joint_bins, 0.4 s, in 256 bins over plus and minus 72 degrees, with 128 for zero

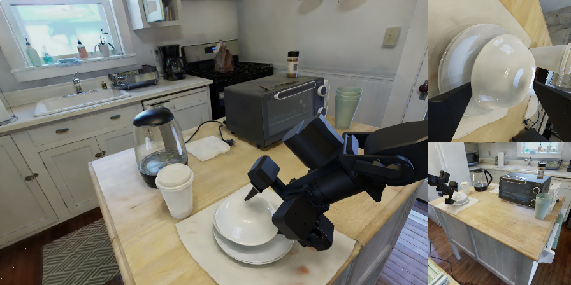R joints 21 119 82 -9 0 -90, 508 200 70, 64 26 -72, 67 26 69, 86. Camera 297 462 409, 72 -52 -46, -62 -78 -9

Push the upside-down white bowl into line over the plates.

128 128 129 127 128 128 255
